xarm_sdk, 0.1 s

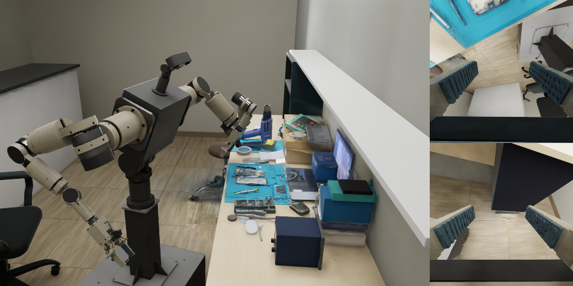R 248 -456 -3, 71 0 -70, 22 -95 23, 76. L 315 377 108, -48 11 -87, -16 -99 -3, 76. Base. Camera 934 -1391 853, -34 88 -34, 93 36 0
right.set_servo_cartesian([247.8, -455.7, -2.9, 162.1, -42.6, 25.1])
right.set_gripper_position(850)
left.set_servo_cartesian([315.4, 376.9, 107.5, -177.8, 29.4, -8.4])
left.set_gripper_position(850)
base.move(0.0, 0.0, 0.0)

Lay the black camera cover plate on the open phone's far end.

right.set_servo_cartesian([247.6, -455.8, -2.9, 162.1, -42.6, 25.1])
left.set_servo_cartesian([315.3, 376.8, 107.4, -177.8, 29.4, -8.5])
base.move(3.2, -9.2, -0.6)
